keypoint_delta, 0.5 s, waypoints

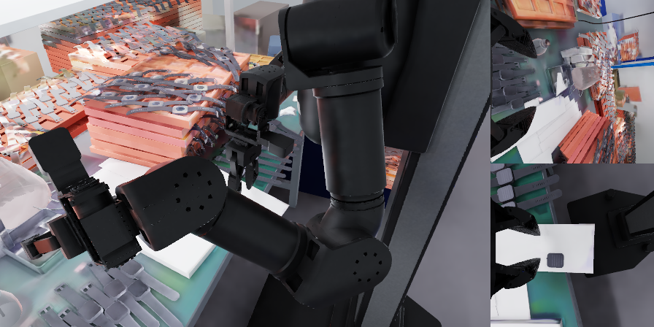R -7 646 754, -2 100 1, -59 0 -81, 45. L -300 446 436, -56 58 59, 72 0 69, 92. Camera 683, 0 59 81, 100 0 0

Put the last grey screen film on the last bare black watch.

R505518457507500499500499494
